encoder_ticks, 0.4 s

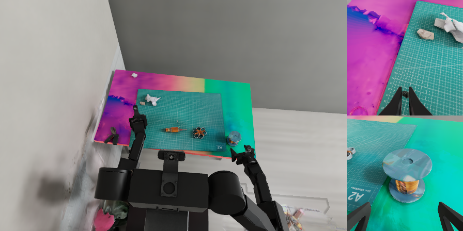R joints 25 44 -7 -97 -40 17 7, 342 -386 50, 88 28 -38, 30 -95 -1, 84. L joints 13 -5 -11 94 -1 28 -58, 502 237 59, 73 23 -64, 30 -96 -1, 8. Camera -159 -8 1228, 51 1 -86, 7 -100 2
2333,2548,1966,939,1591,2246,2127,84,2193,1990,1924,3117,2035,2363,1392,8

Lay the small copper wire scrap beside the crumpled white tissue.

2333,2548,1966,939,1591,2246,2127,85,2288,2033,1912,2980,2035,2371,1430,3
